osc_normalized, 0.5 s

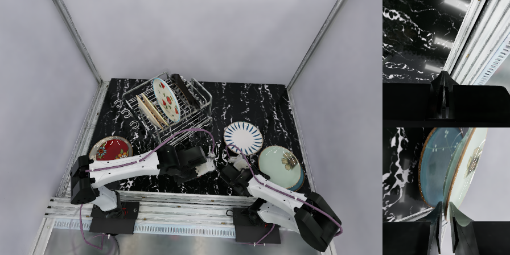R 157 -342 92, 59 -62 -52, 25 -47 85, 7. L 112 11 158, 11 -30 -95, -94 -33 0, 0. Camera -144 -25 994, 51 2 -86, 5 -100 1

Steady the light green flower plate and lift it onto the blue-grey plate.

[-0.008, -0.100, -0.069, -0.046, 0.039, -0.088, 1.00, 0.000, -0.006, 0.000, -0.008, -0.003, 0.001, 1.00]
